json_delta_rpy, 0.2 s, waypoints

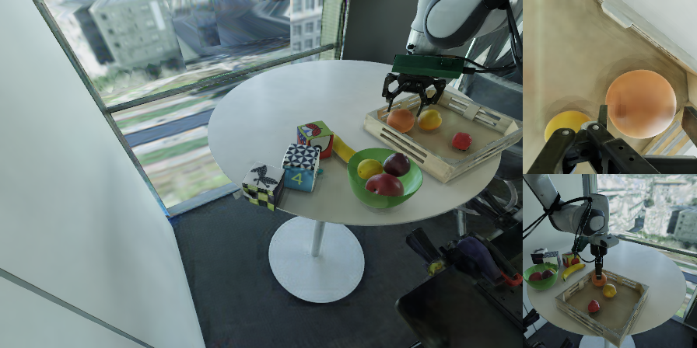R 559 -78 74, -1 1 -100, 80 60 0, 71. Camera 143 533 496, 66 -24 -71, -42 -90 -9

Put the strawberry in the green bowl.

{"arm": {"position": {"x": -42.0, "y": -25.1, "z": 47.2}, "rotation": {"roll": -0.5, "pitch": 0.1, "yaw": 7.7}, "grip": 0.73}}
